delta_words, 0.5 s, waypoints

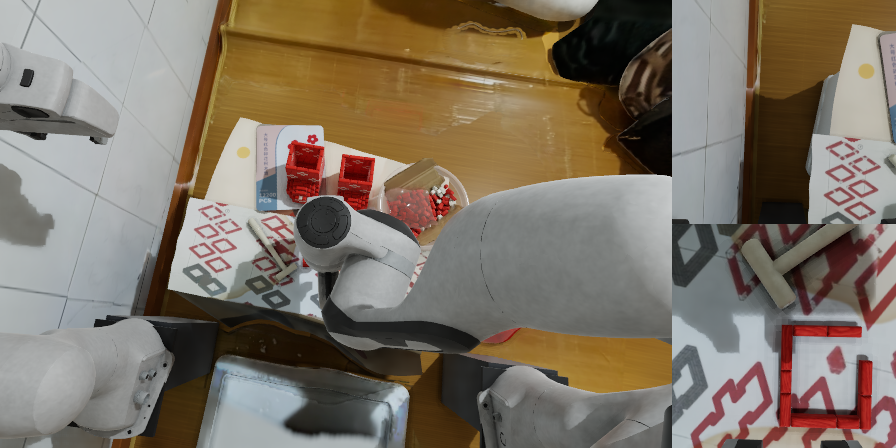R -14 734 121, 0 100 0, -4 0 100, 24. L -391 493 263, 1 100 2, 100 -1 -8, 78. Camera 806, 0 97 25, 100 0 0

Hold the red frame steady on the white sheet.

R left 3 down 6 tipaway 0 open 2
